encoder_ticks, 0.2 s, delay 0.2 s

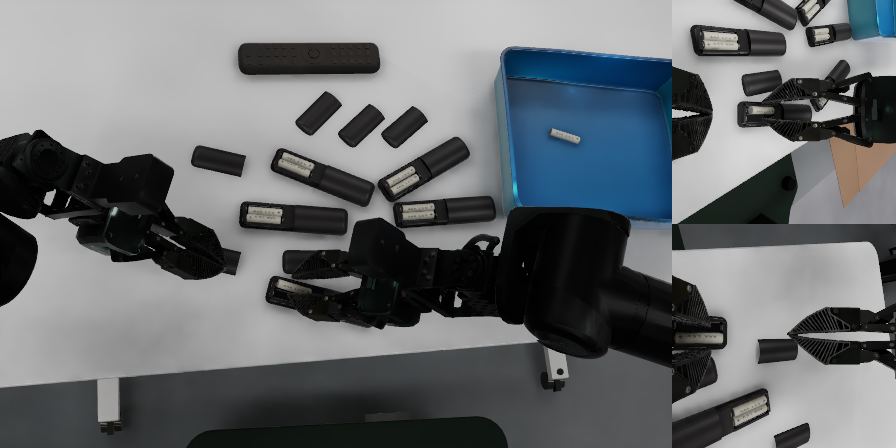R joints -42 -27 70 -108 -39 50 6, 361 130 29, 19 67 -72, 96 -27 0, 20. L joints -37 55 -51 -73 18 -18 -79, 385 230 53, -21 -70 -69, -96 28 0, 0. Camera 161 220 872, 31 -16 -94, -6 -99 14
1573,1740,2848,822,1605,2618,2111,20,1627,2677,1466,1218,2252,1845,1151,0

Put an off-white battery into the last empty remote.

1567,1728,2839,802,1594,2633,2110,21,1630,2689,1461,1166,2238,1888,1175,0
